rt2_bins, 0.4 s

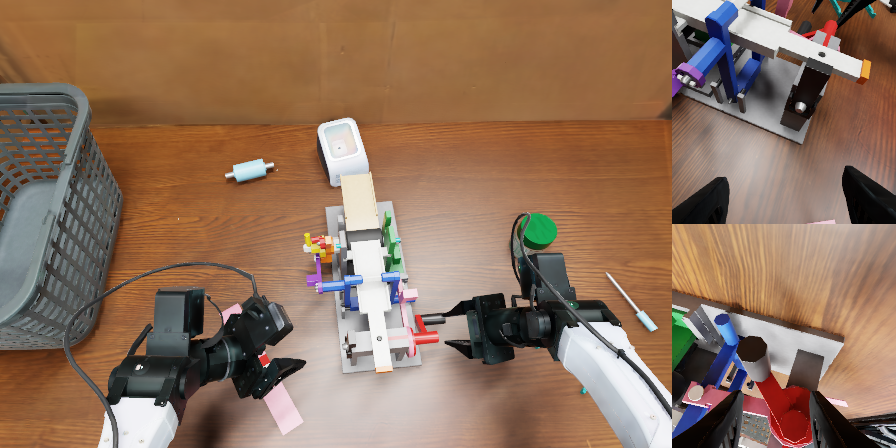R 239 -152 94, 20 59 -78, -95 -7 -30, 39. L 198 115 153, 27 -74 -62, -86 -47 18, 64. Camera 20 36 866, 48 0 -88, -2 -100 -1

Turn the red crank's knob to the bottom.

0 142 127 123 122 177 125 150 123 133 118 146 155 175 87
